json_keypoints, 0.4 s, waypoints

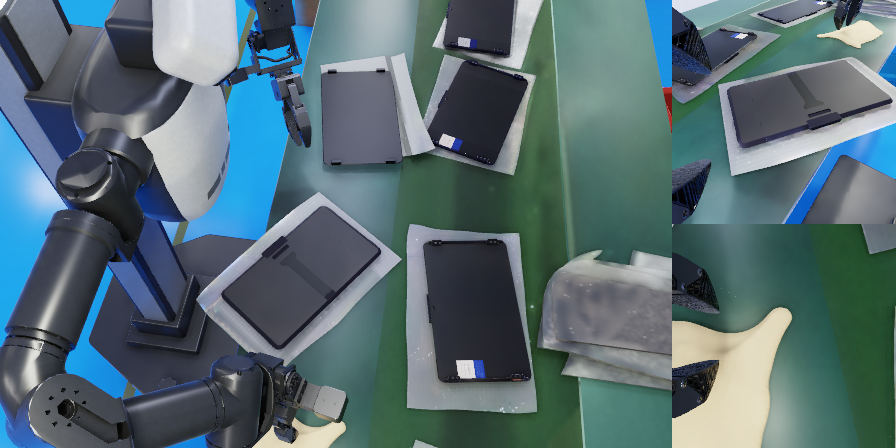R 293 -385 52, 18 -3 -98, -21 -98 -1, 46. L 206 197 167, 35 -63 -70, -37 59 -71, 80. Camera 404 -660 1242, -7 52 -85, 99 14 0
{"right": {"points": [271.4, -381.2, 169.8, 299.5, -352.1, 52.1, 285.9, -417.1, 51.5]}, "left": {"points": [164.0, 272.2, 251.0, 187.0, 226.9, 131.3, 224.1, 167.5, 202.9]}}

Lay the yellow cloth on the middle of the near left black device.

{"right": {"points": [272.2, -382.3, 161.9, 299.3, -353.8, 43.9, 286.2, -418.1, 43.6]}, "left": {"points": [167.6, 281.0, 255.2, 192.4, 238.0, 135.1, 227.3, 176.7, 205.8]}}
